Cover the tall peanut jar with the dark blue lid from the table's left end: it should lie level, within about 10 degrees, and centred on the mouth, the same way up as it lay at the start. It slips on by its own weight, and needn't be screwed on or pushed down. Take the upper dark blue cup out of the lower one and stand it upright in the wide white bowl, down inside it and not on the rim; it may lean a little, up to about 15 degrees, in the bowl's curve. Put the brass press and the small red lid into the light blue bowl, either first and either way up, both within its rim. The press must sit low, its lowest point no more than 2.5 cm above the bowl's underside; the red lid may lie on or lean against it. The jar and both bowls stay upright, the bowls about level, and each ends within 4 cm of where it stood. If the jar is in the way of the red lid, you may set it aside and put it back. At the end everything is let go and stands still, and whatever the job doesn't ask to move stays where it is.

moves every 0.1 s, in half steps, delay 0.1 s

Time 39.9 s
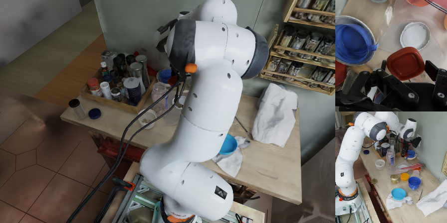C551 R510678447489599495531498405077e525561343

R563480444500512500490
R568482435501512501490
R554482447501510501490
R554482438503508500490
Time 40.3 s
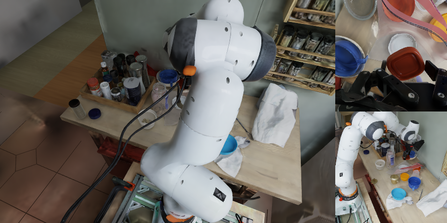C551 R522678440490599494523496403077e526557338

R553482431504508501490
R557482421504508501490
R546482433504508501490
R546482427504510499490
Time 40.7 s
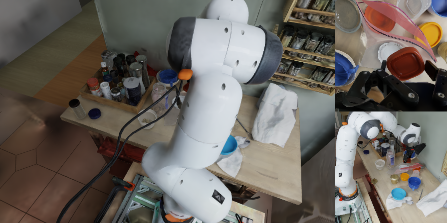C551 R529678433490599494519496402077e525554333

R541482423504514499490
R545484413504516499490
R537484427504512499490
R538482423504514499490
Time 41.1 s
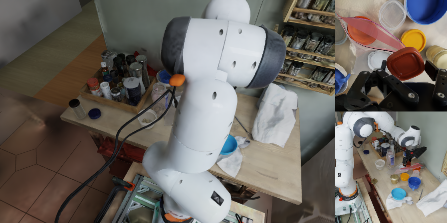C551 R538677423492600495510496401077e521551325

R537482419504514499490
R541484412504516499490
R533484426504512499490
R533484423506512497490
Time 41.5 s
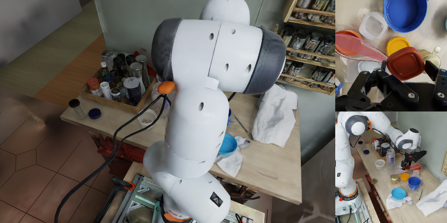C551 R543677414492600495503496400077e518548320

R531484419506514497490
R535484409506514497490
R529484425507512498490
R528484422507512498490
